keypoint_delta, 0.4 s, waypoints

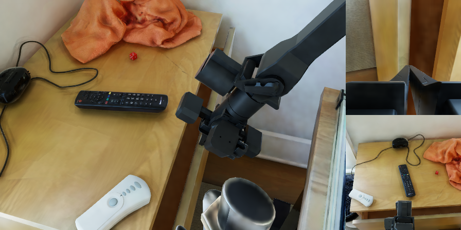R 67 525 417, -42 90 12, -87 -43 24, 0. Camera 503, 0 73 69, 100 0 0

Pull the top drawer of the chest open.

R470500507512504499512506499
